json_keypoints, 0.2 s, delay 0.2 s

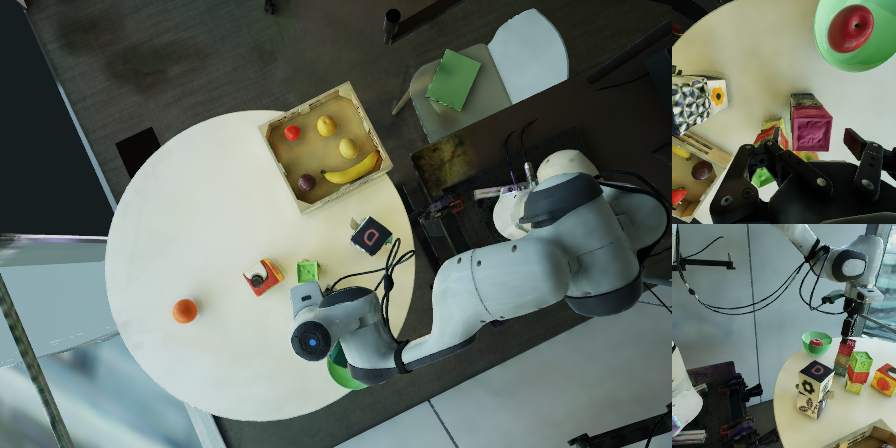R 631 -15 174, -1 1 -100, 80 60 0, 83. Camera 526 -136 1250, -2 -6 -100, -91 42 0
{"arm": {"points": [632.5, -16.1, 294.0, 590.2, -46.5, 174.2, 672.4, 15.6, 173.8]}}

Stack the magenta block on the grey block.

{"arm": {"points": [634.0, -16.7, 356.4, 592.8, -47.7, 236.6, 674.5, 14.1, 236.3]}}
